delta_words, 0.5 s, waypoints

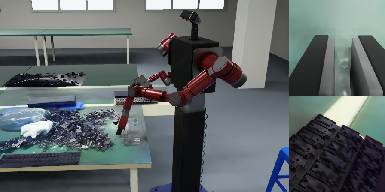R -97 761 2205, -85 41 -33, -46 -28 84, 78. L -155 838 1644, -31 95 0, 0 0 100, 8. Camera 855, 0 34 94, 100 0 0

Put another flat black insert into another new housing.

L right 0 tipaway 0 open 7
